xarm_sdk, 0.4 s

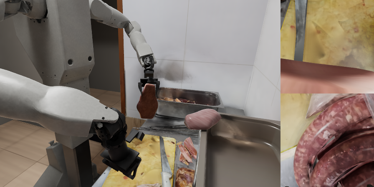R 559 -221 207, 3 26 -97, 100 -9 0, 60. L 381 253 290, 33 -58 -75, -86 -50 1, 79. Base. Head 7 63. Camera 834 -572 640, -50 80 -34, 85 53 0
right.set_servo_cartesian([559.3, -220.6, 207.3, 179.9, -15.0, 84.7])
right.set_gripper_position(569)
left.set_servo_cartesian([380.5, 253.4, 290.3, 179.5, -41.6, -59.4])
left.set_gripper_position(749)
base.move(0.0, 0.0, 0.0)
head.move(7.1, 63.2)

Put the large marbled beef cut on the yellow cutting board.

right.set_servo_cartesian([559.5, -220.7, 207.5, 179.8, -15.0, 84.7])
right.set_gripper_position(580)
left.set_servo_cartesian([374.5, 208.8, 267.6, 178.4, -41.4, -63.9])
left.set_gripper_position(378)
